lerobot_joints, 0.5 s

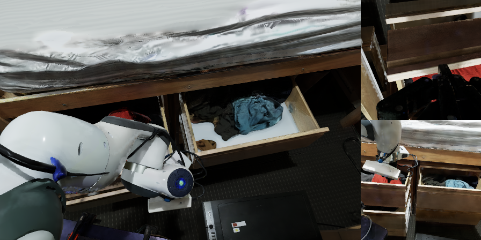R joints 6 19 -25 -148 80 150 -111, 391 -117 -403, 21 30 -93, -31 92 23, 0. Camera 198 -243 473, 45 8 -89, 18 -98 0
{"j1.pos": 6.0, "j2.pos": 18.9, "j3.pos": -25.0, "j4.pos": -148.0, "j5.pos": 79.9, "j6.pos": 150.1, "j7.pos": -111.1, "grip.pos": 0}

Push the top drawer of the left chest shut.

{"j1.pos": 1.3, "j2.pos": 37.6, "j3.pos": -19.0, "j4.pos": -137.7, "j5.pos": 107.2, "j6.pos": 148.5, "j7.pos": -136.4, "grip.pos": 0}
